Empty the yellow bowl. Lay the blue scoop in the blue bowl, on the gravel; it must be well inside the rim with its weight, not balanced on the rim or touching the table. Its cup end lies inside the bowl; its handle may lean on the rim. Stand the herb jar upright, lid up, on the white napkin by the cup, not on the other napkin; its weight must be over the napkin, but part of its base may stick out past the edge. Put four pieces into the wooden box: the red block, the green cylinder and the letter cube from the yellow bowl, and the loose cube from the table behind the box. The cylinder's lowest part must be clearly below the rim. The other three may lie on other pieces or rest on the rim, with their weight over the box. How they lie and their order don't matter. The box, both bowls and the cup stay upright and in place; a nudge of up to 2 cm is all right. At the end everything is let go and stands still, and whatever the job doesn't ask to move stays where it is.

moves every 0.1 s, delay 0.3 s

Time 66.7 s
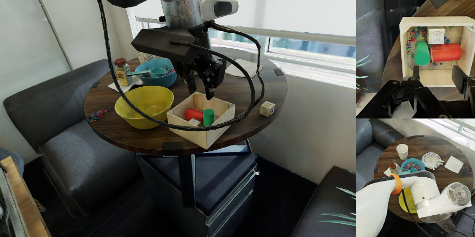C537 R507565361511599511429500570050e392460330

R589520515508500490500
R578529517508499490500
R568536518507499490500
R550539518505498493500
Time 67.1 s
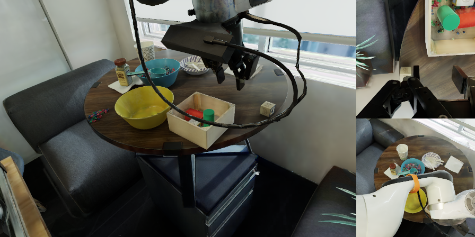C537 R526563362521596521431499573050e400465332

R538539518503498495500
R529536516502497496500
R525533515501497497500
R520526512500497498500
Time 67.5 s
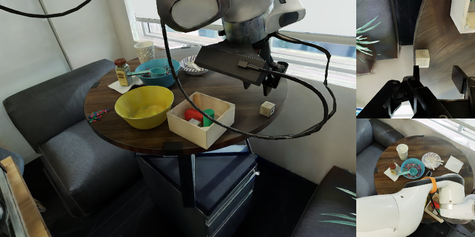C537 R542572366529592527433499574050e412475334

R518521509499497498500
R516516508499497498500
R514514507500497498500
R512511506500497499500
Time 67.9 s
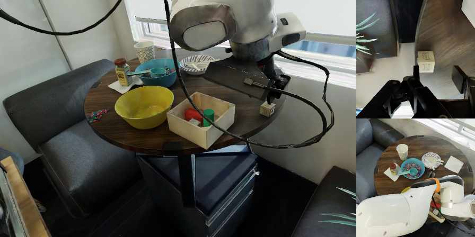C537 R546580369530591528433499575050e417481336

R510509505500497499500
R510508504500497499500
R509507504500497499500
R508507504499497499500
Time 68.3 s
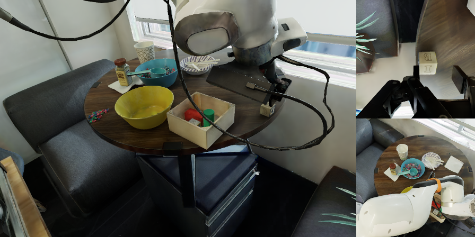C537 R548582370530591528433499575050e418483336

R507507504499497499500
R506507504499497499500
R505505503
R503503502
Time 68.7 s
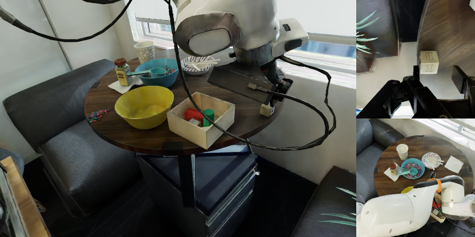C537 R549582370531591529433499574050e419484336

hold
hold
R498498499
R498498499
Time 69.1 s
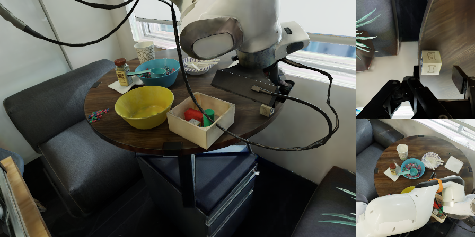C537 R550584371531591529431500573050e420486337

R497498499
R497499499
R497499499
R497499499
R497499499
R497499499
R497499499
R497499499
R497499499
R497499499
R497500499
R497500499
R498500500
hold
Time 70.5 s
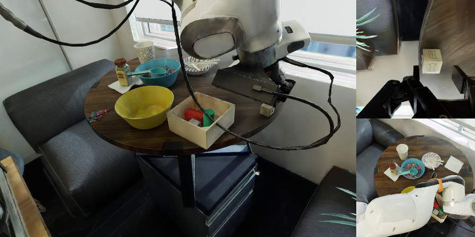C537 R551584371531591529431501573050e421486337

hold
hold
hold
R503506501500501500500
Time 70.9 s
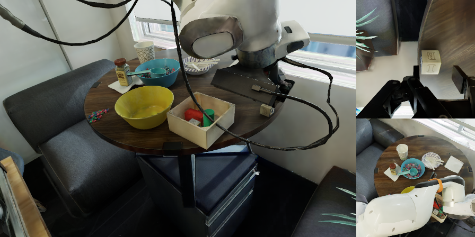C537 R550584371531591529431500573050e420486337

R505512502500503500500
R507517503
R509519505
R511519506
R512515506
R514512507501502498500
R516511508501502497500
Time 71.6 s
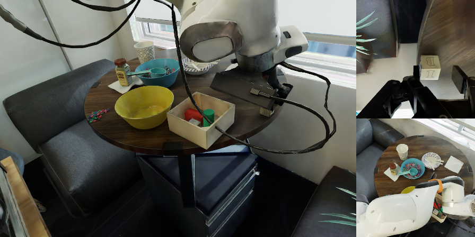C537 R549587371529591529432499573050e421487337

R517511509501502497500
R518513509500502497500
R518512508500502497500
R517509507500502497500
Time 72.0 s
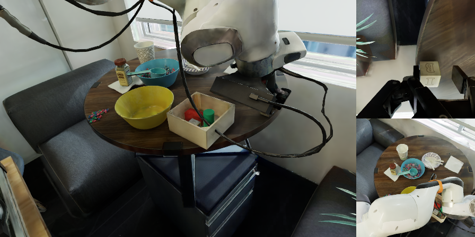C537 R549590371528592529432498573050e422488337

R516507506501503497500
R515505505501503497500
R514504505501503497500
R514504505501503497460
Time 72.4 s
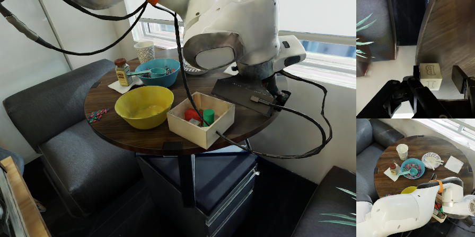C537 R549592372528592528431499573050e423490338

R513504504500502497460
R510504503500501498460
R506503501500501499463
R502502500500500500470
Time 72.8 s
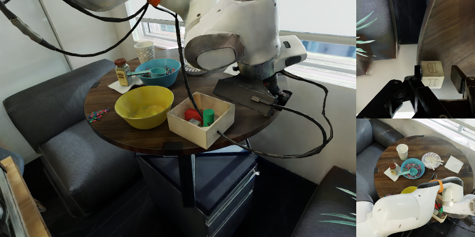C537 R551592373530591528432499573042e423491338

R500502499500500500471
R499502498500500500471
R498502498
R498502498
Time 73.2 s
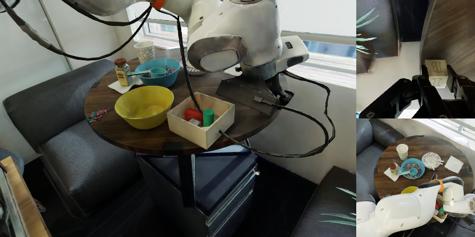C537 R554592374531591529433500574029e424493338

R498502498
R498502498
R498502498
R498502498
R498501498
R498501498
R497501498
R497502499
R497502499
R497502499
R493488495
R488475490
R487454490499499501490
R487434491498498501490
R478419494497496503490
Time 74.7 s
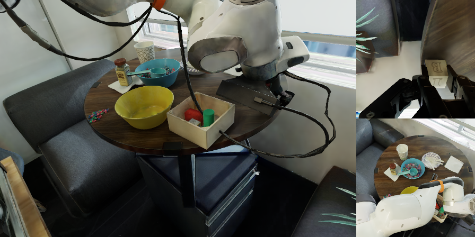C537 R554592373532590529433500575029e424492338

R468414495497496505490
R446432495497496506490
R427452495497497506490
R411474494496497506490
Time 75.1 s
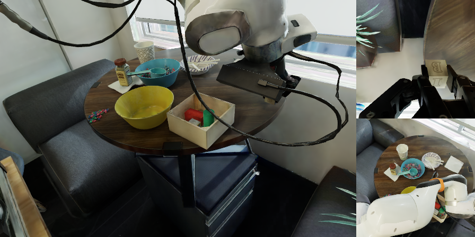C537 R554578371533590529432501573029e420486336

R402487494496497506490
R400490492496498504490
R400490490497498503490
R405495489497498503490
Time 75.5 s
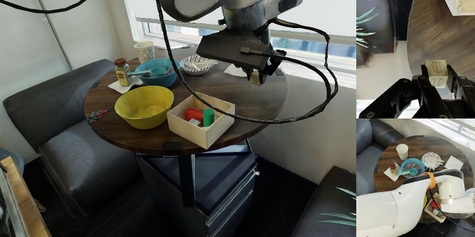C537 R542566372529591528429500571029e411474334

R409501489497498503490
R431513490498499502490
R451523491
R471517493
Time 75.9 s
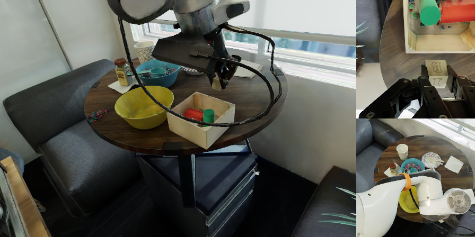C537 R515567372524594526426500568029e395461330

R485508496
R492497499
R496491502
R497490502
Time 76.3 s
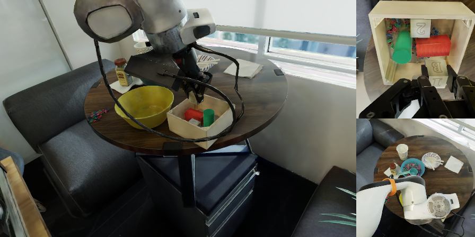C537 R502575369522595524426500567029e388458328

R497490502
R497498502
R496508501
R497516500
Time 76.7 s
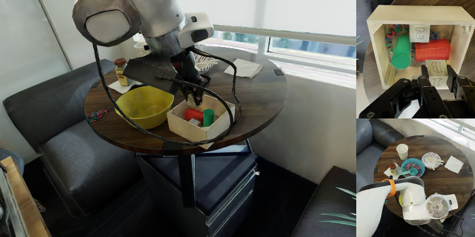C537 R501575369522595524426500568029e388458328

R498522499
R501522500
R503522501
R504516502
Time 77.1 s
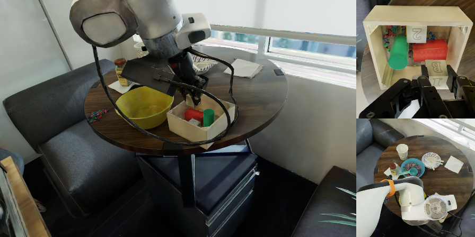C537 R500576369523594525426500567029e388457328

R504511502
R504507501499499500514
R504504501500499500510
R504504501500500500510
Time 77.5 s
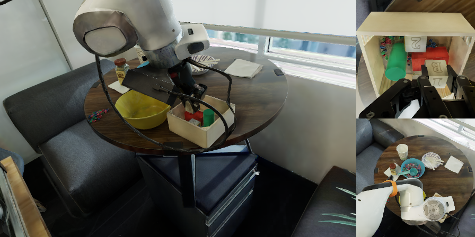C537 R499580369522594525426500567029e389458329

R504503501
R504503501
R504502501
R504501501
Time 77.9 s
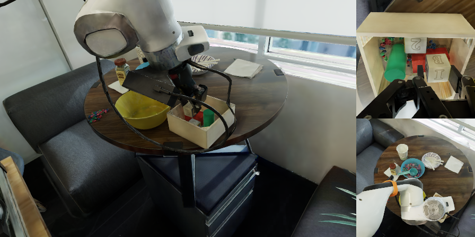C537 R499581369522594525426500567039e390459329

R503500500
R502499500
hold
hold
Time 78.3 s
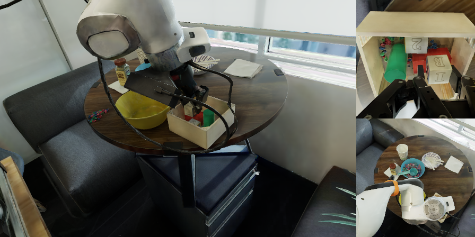C537 R500582370522594525426500567039e391459330

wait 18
R499488499
R499476499
R497461499
R496450498
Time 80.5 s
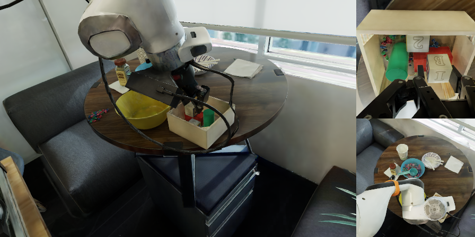C537 R500582370522594525426500567039e391459330

R492442498
R488438498
R487444498
R487451498
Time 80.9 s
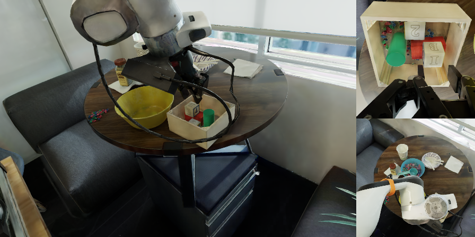C537 R500573371522594526425499566039e386457327

R491469497
R495485497
R498497497
R500503497497501500500
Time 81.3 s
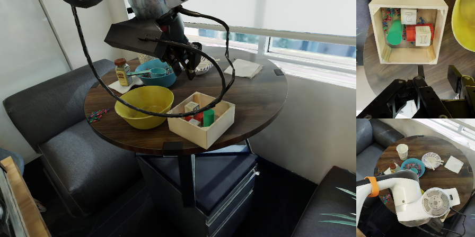C537 R497556371522594527425499566039e377453322

R500504498
R501503499
R501502500
R502501500
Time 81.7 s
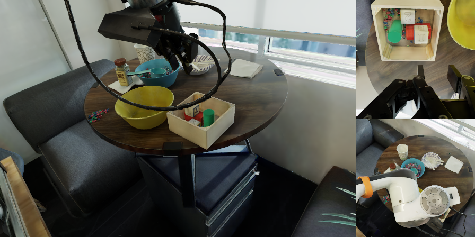C537 R496553370522594525425500567039e375452320

R502500500
R502500500
R502500501
R502500501
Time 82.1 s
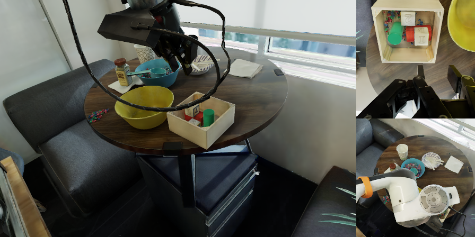C537 R495554370522594524426500567039e375452320

R502500501
R502499501
R502499501
R502499501
R502499501
R502499501
R502499501
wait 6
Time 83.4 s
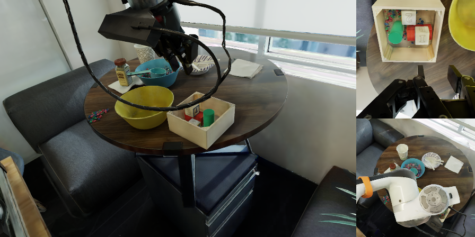C537 R496553370523594524426501567039e375452320

hold
hold
hold
hold
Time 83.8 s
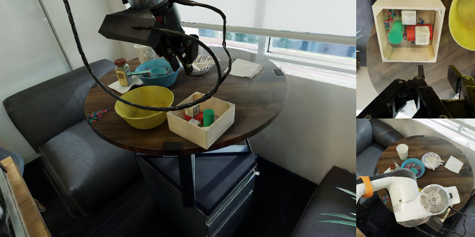C537 R496554370523594524426501567039e375452320

hold
hold
hold
hold
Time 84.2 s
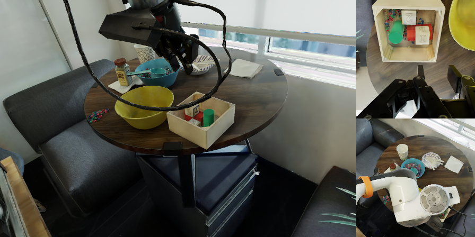C537 R496554370523594524426501567039e375452320

done
